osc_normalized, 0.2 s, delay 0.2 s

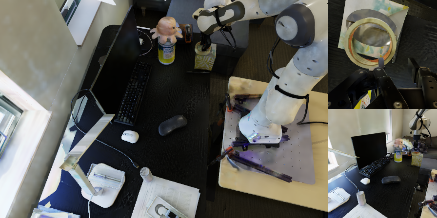R 338 -372 202, 0 0 -100, -34 94 0, 39. Camera 377 529 1102, 9 -45 -89, -98 -21 1

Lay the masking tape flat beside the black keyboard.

[-0.027, -0.007, -0.128, 0.000, 0.000, 0.000, 0.10]
